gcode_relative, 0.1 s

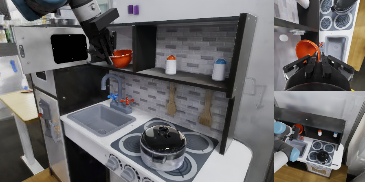R 616 -25 247, 48 -2 -88, -88 5 -48, 8. Camera 189 -477 331, 75 58 -32, 61 -79 0

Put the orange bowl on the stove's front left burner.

G91 G1 X-8.4 Y-0.5 Z2.1 A0.0 B0.0 C0.0 S0.2
